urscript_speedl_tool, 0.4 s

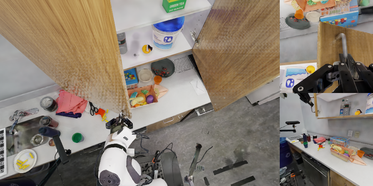R -98 764 193, 0 64 77, -100 -1 0, 10. Camera 1356, 0 92 39, 100 0 0

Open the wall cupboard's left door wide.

speedl(in_tool([0.060, 0.059, -0.077, 0.12, -0.01, 0.10]), a=5)
rq_move(255)
